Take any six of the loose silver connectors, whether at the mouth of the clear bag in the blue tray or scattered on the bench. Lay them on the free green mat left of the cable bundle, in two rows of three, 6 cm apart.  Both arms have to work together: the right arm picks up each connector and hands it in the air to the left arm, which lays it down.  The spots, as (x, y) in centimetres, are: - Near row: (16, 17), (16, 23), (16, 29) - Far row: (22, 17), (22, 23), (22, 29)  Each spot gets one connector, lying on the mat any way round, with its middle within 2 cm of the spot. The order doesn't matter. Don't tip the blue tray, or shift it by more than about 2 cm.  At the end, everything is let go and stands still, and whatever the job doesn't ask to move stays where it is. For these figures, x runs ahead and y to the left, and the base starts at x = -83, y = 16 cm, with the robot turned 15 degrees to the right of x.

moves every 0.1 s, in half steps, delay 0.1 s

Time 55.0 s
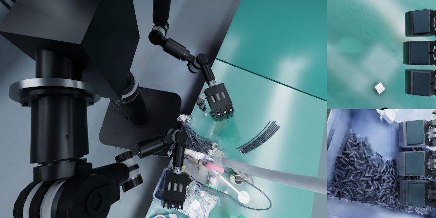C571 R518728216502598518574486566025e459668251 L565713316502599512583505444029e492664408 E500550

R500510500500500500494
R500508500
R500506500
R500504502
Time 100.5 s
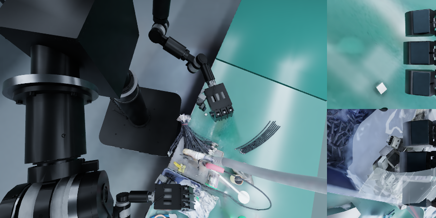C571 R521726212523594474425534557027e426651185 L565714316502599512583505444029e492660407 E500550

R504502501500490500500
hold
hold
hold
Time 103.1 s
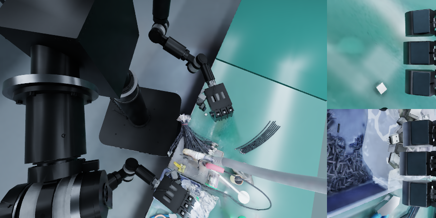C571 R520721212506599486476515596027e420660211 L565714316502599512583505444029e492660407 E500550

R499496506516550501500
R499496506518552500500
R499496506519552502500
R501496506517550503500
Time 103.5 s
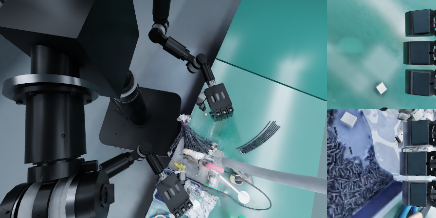C571 R520720212501600497514503599027e427665231 L565714316502599512583505444029e492660407 E500550

R501496506516550501500
R501496506516550501500
R501494506516550501500
R503494504513540501500
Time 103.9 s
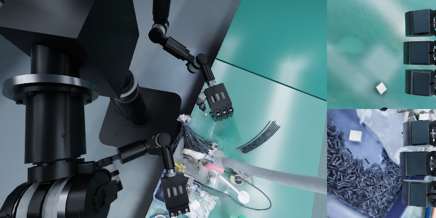C571 R520719213500600509550492586027e441666247 L565714316502599512583505444029e492660407 E500550

R501496504510528500500
R500498502506514499500
hold
hold
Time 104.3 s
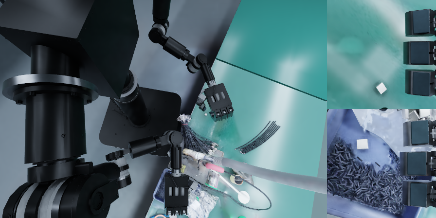C571 R520719213502599515564487576027e451664252 L565714316502599512583505444029e492660407 E500550

hold
R492500500493502508500
R484502501486504513500
R473500506476508521500
R463500508467512529500
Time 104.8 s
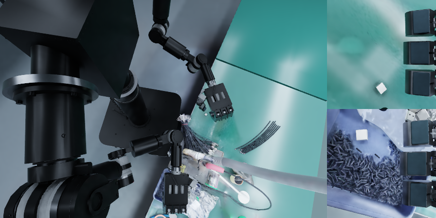C571 R516720213494600507567499575027e455663255 L565714316502599512583505444029e492660407 E500550

R465500509466514532500
R467502509466514532500
R477510507478508521500
R489514506490504510500
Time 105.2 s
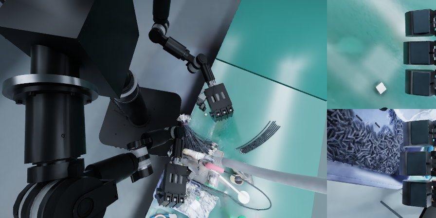C571 R509722215473595485570530565027e473657262 L565714316502599512583505444029e492661407 E500550

R495514503495502507500
R500522502 L500504500
R500514500
R500508500 L500496500
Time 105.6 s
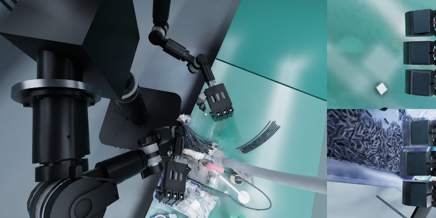C571 R508725216470594482569534563027e482655265 L565715316502599512583505444029e491664408 E500550

R500504500 L500490500
L500490500
L500494500
hold
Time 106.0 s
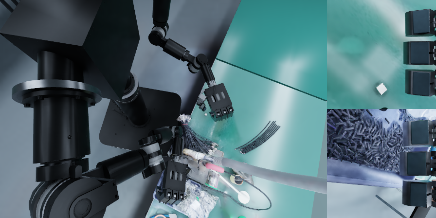C571 R508725216469593482569535563027e484655266 L565714316502599512583505444029e491665408 E500550

hold
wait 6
R502502500500498500500
R504502499500496500500
R509502492502480498500
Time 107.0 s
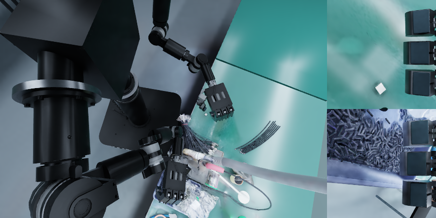C571 R508725216469593482569535564027e481656265 L565714316502599512583505444029e491665408 E500550

R513502485502462498500
R510498480499450496500e333568441
R510500482500450498500
R512502481500450500500
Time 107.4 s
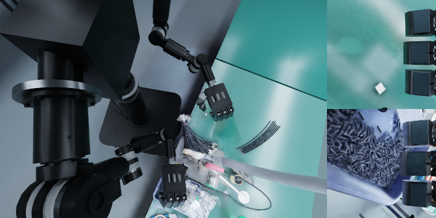C571 R511725213477594476550533580027e456667256 L565714316502599512583505444029e491665408 E500550

R514502481498450500500
R514502481498450500500
R515502483498448502500
R512500487498458502500
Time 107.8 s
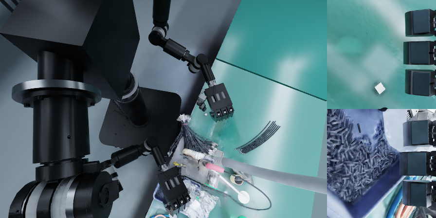C571 R515725209487594469516533593027e435671240 L565714316502599512583505444029e491665408 E500550

R508498490498468500500
R505488493500484500500
R499476496
R503476504505508497500
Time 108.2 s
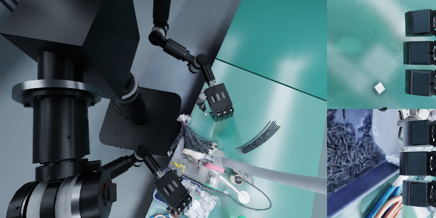C571 R517723207493594467499533594027e426670228 L565714316502599512583505444029e491665408 E500550

R503480505513518495500
R506490509521534494500
R509498512529544490500
R510498516530546489500
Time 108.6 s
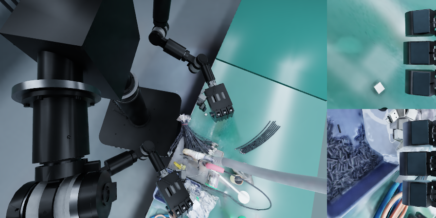C571 R518720208493598483522518596027e431670237 L565714316502599512583505444029e491665407 E500550

R509498514531546491500
R509498514530546489500
R509498514529546490500
R509498512523536493500
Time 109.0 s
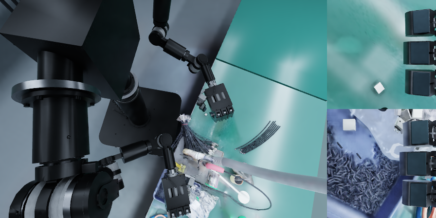C571 R520719211498600507555495583027e443670249 L565714316502599512582505444029e491665407 E500550

R506498509517528494500
R503498503509514496500
hold
hold
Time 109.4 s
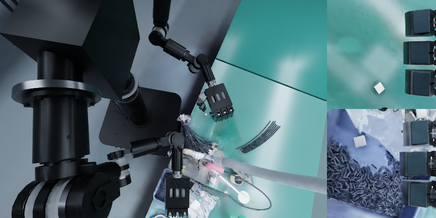C571 R521719212502599515565487575027e450669253 L565714316502599512583505444029e491665408 E500550

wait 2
R487504507498506509500
R474508514497514515500
R458512525495524524500
R444516534493532532500
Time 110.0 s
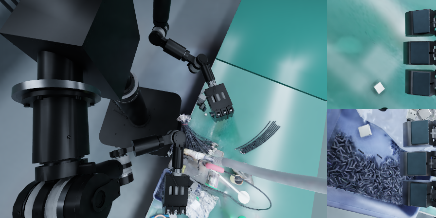C571 R514721215492599513573497568027e455667257 L565714316502599512582505444029e491665407 E500550

R459518527495524524500
R479522515497512513500
R491524506499506504500
R498520502
